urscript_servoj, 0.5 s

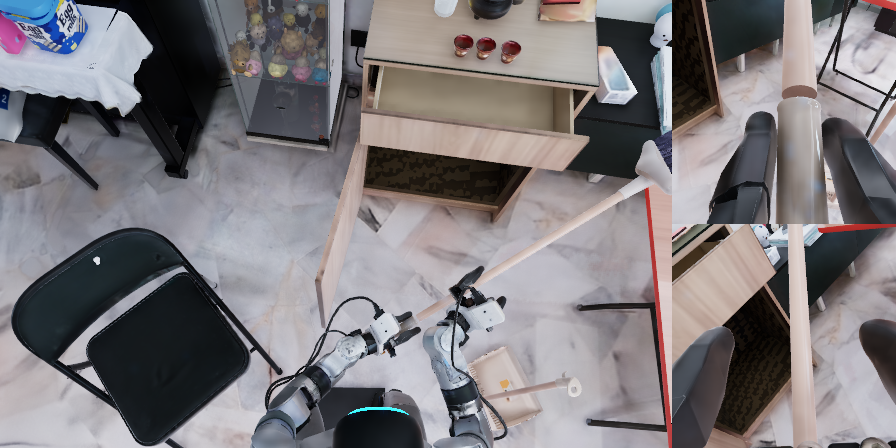R joints -14 -22 11 -16 45 -1 -73, 327 -274 890, 68 -69 -26, -73 -58 -37, 68. L joints -31 3 -50 43 -25 -11 -18, 275 -130 758, 40 -87 -29, -88 -45 17, 22. Camera 75 39 1869, 37 1 -93, 0 -100 -1
servoj([-0.2488, -0.3879, 0.1969, -0.2829, 0.7913, -0.0109, -1.2675]) # right
rq_move(4) # right
servoj([-0.5387, 0.0587, -0.8804, 0.7450, -0.4378, -0.1912, -0.3152]) # left
rq_move(176) # left

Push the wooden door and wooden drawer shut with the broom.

servoj([-0.2620, -0.3827, 0.2007, -0.2870, 0.7791, -0.0130, -1.2666]) # right
rq_move(1) # right
servoj([-0.5498, 0.0487, -0.8795, 0.7515, -0.4630, -0.2106, -0.3157]) # left
rq_move(255) # left
